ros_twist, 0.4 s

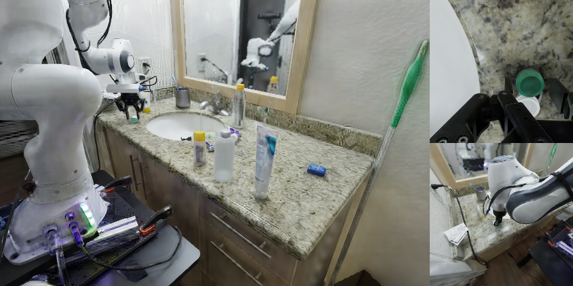R 407 415 24, 1 0 -100, -69 72 -1, 46. Camera -87 -574 398, 66 60 -44, 68 -74 1

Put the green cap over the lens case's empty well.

twist: {linear: {x: 0.000, y: 0.000, z: 0.191}, angular: {x: -0.01, y: -0.01, z: 0.00}}
gripper: {position: 0.088}
